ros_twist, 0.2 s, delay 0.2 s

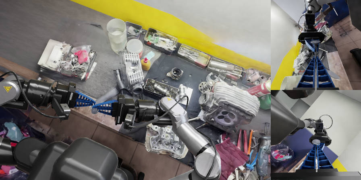R 252 63 272, -40 89 23, 73 15 67, 4. L 267 91 251, 28 -86 -43, -81 3 -58, 4. Camera 182 -132 1004, 26 11 -96, 41 -91 0

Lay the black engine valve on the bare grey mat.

right_twist: {linear: {x: 0.000, y: 0.000, z: 0.000}, angular: {x: 0.00, y: 0.00, z: 0.00}}
right_gripper: {position: 0.046}
left_twist: {linear: {x: 0.000, y: 0.000, z: 0.000}, angular: {x: 0.00, y: 0.00, z: 0.00}}
left_gripper: {position: 0.000}
